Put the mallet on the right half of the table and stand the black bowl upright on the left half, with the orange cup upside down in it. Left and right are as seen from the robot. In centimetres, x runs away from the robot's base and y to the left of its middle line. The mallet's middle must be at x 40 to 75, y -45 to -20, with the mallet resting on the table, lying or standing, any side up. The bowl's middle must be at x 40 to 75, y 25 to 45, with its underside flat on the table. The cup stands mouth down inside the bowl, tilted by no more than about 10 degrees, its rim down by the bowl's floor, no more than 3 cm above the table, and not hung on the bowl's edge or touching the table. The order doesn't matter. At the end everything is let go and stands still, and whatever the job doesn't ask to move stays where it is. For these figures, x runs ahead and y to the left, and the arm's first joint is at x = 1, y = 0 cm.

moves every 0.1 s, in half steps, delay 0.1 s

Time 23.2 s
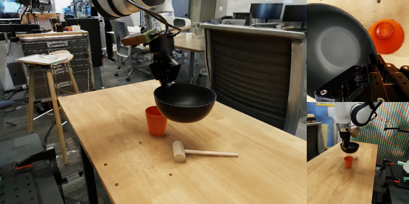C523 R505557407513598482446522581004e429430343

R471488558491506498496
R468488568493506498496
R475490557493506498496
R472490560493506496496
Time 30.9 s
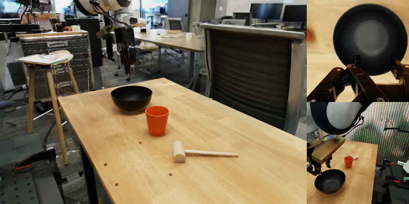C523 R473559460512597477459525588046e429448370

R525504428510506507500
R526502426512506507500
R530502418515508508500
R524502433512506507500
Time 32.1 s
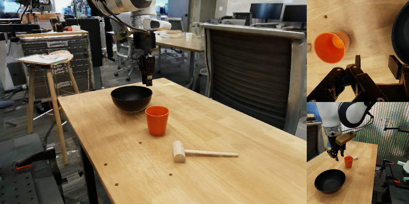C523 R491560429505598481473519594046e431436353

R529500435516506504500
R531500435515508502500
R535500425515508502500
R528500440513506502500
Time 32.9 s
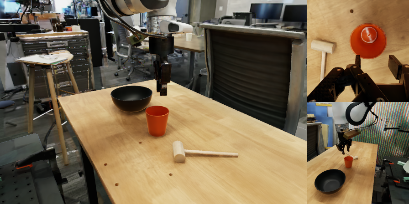C523 R503560408501599486483515597046e431432344

R534500438515506500500
R535500436515508500500
R540498428515510500500
R533498441514506498500
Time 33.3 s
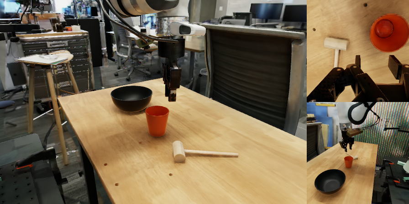C523 R509560398500599488488512599046e432431341

R535502440514506498500
R534508438514508498500
R540514430514510498500
R534512444514508498500
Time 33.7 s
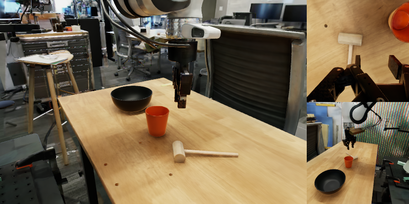C523 R515561388499600490493510599046e432430338

R531530449514508498500
R529550456514508498500
R529566458513508496500
R528562467512506497500
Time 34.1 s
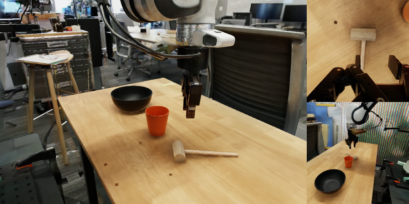C523 R519564379499600494499506600046e435431336

R522564481510504497500
R517560493510504497500
R513556502510502497500
R511552503509502495500
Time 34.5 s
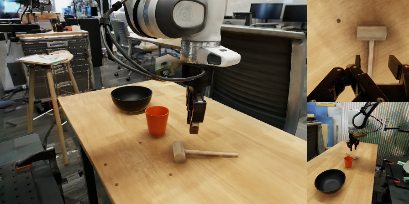C523 R521572375498600495502505600046e439433337

R511544503509502495500
R511538501509502495500
R510532499509502495500
R510528499507500496500
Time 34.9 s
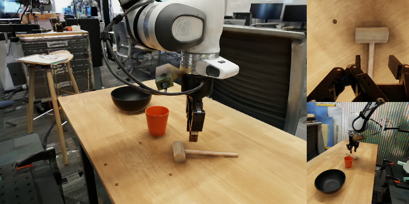C523 R522578375498600496503504600046e442436338

R510528499507500496500
R510528499508500498500
R510524499508500498500
R511518501507500496500
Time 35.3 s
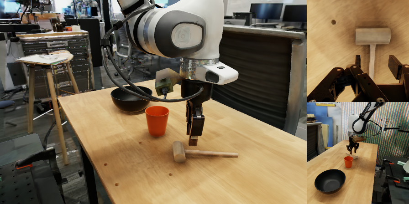C523 R521580375498600496504504600046e443437339

R511512503507500496500
R511508503507500496500
R511508503507500496500
R511508503507500496500
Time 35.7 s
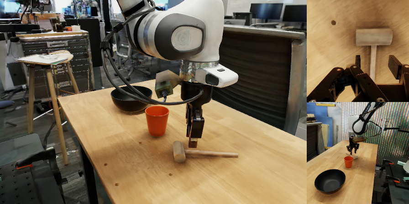C523 R522581374498600496504504600046e444437339

R509508502507500496500
R502506499
R498504501
R496500501
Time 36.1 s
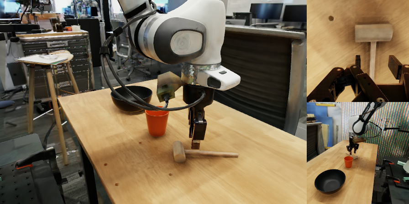C523 R523582374500600499505501600046e445438339

R497498503
R497496503
hold
hold
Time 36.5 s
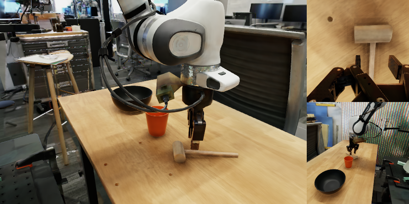C523 R523583375500600500504500600046e445438339

hold
hold
hold
hold
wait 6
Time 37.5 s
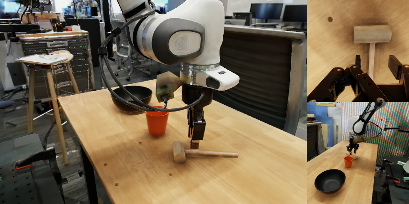C523 R523582375501600500504500600046e445438338

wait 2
R502518499
R502532501
R505542503
R507546504
R510548505
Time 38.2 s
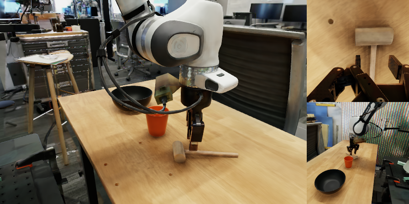C523 R522584374500600500504500600046e445438339

R512544507
R513538509
R515536510
R515534510
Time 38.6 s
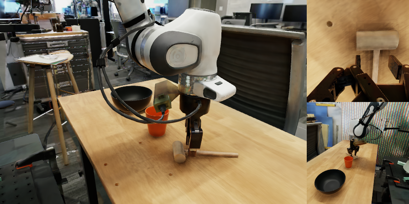C523 R521588374500600500504500600046e448440340

R518532511
R518526511
R516522512
R516518512
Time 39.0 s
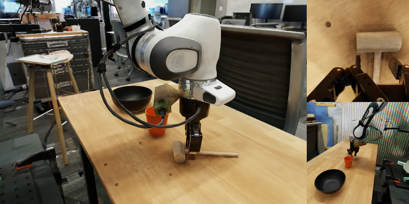C523 R522591374500600500504500600046e449441340

R515516510
R515516510
R515516510
R513514509
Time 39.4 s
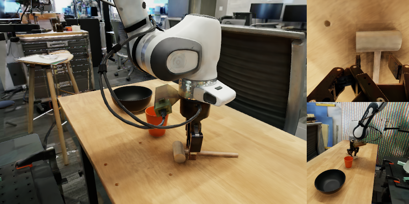C523 R522591374500600500504500600046e449442341

R509512508
R504508505
R501502504
hold
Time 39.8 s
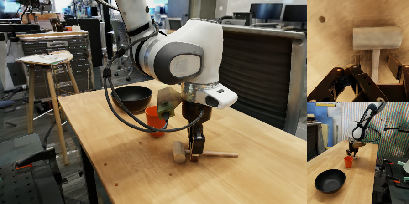C523 R524593375500600500504500600046e451444342

R498496501
R498496499
R496496499
R496496499
R496496499
R496496499
R498496499
R498496499
R498496499
R498496499
R498496499
R496496499
R495498497
